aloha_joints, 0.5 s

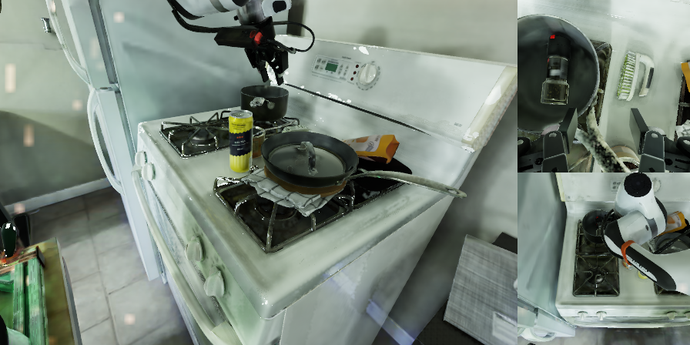R joints 8 22 11 -91 -16 136 19, 737 217 182, 42 2 -91, 12 -99 4, 56. Camera 231 -365 341, 53 66 -53, 79 -61 4
[0.146, 0.375, 0.195, -1.586, -0.275, 2.367, 0.336, 0.63]

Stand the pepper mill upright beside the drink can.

[0.282, 0.623, 0.180, -1.198, -0.332, 2.158, 0.433, 0.63]
